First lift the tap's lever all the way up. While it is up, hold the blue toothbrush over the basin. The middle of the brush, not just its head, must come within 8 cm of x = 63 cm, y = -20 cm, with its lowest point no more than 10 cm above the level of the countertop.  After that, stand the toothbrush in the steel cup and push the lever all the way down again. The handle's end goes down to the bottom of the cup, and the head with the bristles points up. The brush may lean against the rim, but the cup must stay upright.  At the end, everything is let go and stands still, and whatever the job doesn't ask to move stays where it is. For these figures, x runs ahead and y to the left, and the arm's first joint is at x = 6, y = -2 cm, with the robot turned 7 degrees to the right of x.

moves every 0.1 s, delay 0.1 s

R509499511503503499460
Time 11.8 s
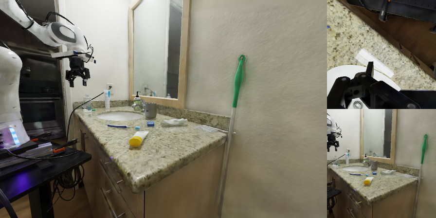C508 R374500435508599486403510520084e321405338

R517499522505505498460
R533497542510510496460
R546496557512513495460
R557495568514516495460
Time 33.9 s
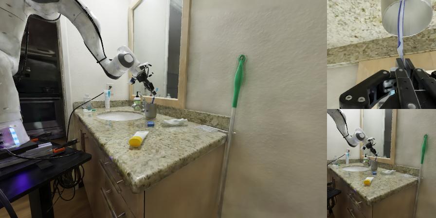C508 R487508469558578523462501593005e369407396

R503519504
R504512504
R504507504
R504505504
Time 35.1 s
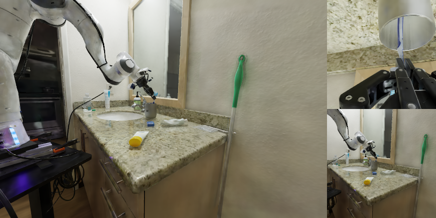C508 R488513470559577525461500592005e372409400

hold
hold
hold
hold
R500500499500500500530
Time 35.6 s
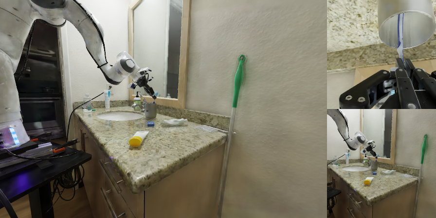C508 R488513470559577525461500592005e372409400

R500500499500500500530
R500500499500500500527
R500500499500500500518
R500500499500500500510
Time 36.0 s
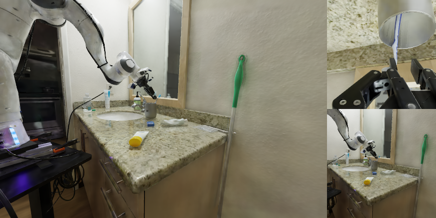C508 R488513470559577525461500592033e372409400

hold
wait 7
R493490497
R486479494
R473465501499499501465
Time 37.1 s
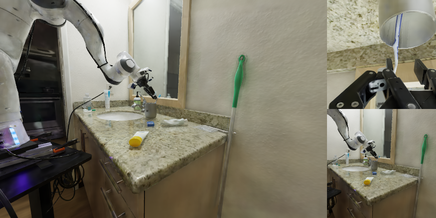C508 R488512470559576525461500592034e371408399

R460453507498497503465
R451461529496494506468
R448472547494491508478
R449487563492489510487
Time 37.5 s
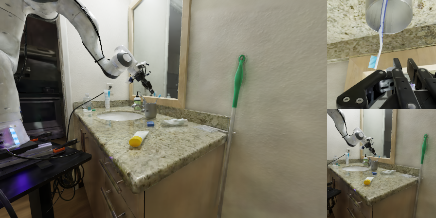C508 R479500479557577528457499590004e366405396

R454498572492488511500
R461502577492488511500
R466503581492488511500
R469505584492487511500
